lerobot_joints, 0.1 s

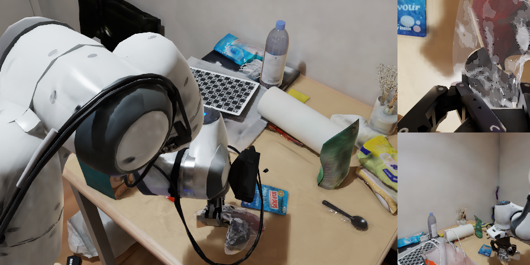R joints -12 17 9 -145 -31 163 -90, 464 -6 81, 6 -12 -99, -88 -47 0, 47. Camera -8 -330 971, 54 44 -72, 64 -77 0
{"j1.pos": -11.7, "j2.pos": 16.7, "j3.pos": 9.5, "j4.pos": -144.9, "j5.pos": -30.8, "j6.pos": 163.2, "j7.pos": -90.1, "grip.pos": 54}

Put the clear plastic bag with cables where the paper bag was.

{"j1.pos": -10.3, "j2.pos": 15.7, "j3.pos": 6.0, "j4.pos": -147.3, "j5.pos": -31.6, "j6.pos": 164.3, "j7.pos": -82.5, "grip.pos": 9}
